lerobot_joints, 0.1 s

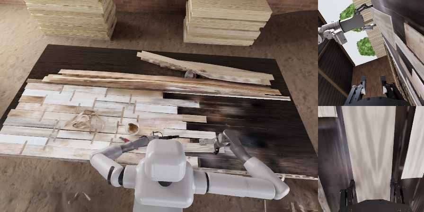R joints 98 92 -118 -121 -5 28 68, 282 -378 71, 7 -3 -100, 100 4 7, 67. L joints -29 42 73 -98 71 -12 24, 330 -94 119, 20 -98 0, 30 6 -95, 30. Camera -95 41 1256, 51 1 -86, 7 -100 2
{"right_j1.pos": 98.4, "right_j2.pos": 92.4, "right_j3.pos": -118.4, "right_j4.pos": -121.2, "right_j5.pos": -4.7, "right_j6.pos": 28.0, "right_j7.pos": 67.7, "right_grip.pos": 93, "left_j1.pos": -29.2, "left_j2.pos": 41.8, "left_j3.pos": 73.3, "left_j4.pos": -98.4, "left_j5.pos": 71.4, "left_j6.pos": -12.1, "left_j7.pos": 23.7, "left_grip.pos": 41}

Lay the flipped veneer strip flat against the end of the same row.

{"right_j1.pos": 95.9, "right_j2.pos": 84.2, "right_j3.pos": -120.6, "right_j4.pos": -125.4, "right_j5.pos": 0.0, "right_j6.pos": 41.5, "right_j7.pos": 64.9, "right_grip.pos": 77, "left_j1.pos": -29.1, "left_j2.pos": 41.9, "left_j3.pos": 73.3, "left_j4.pos": -98.5, "left_j5.pos": 71.4, "left_j6.pos": -12.2, "left_j7.pos": 23.8, "left_grip.pos": 41}
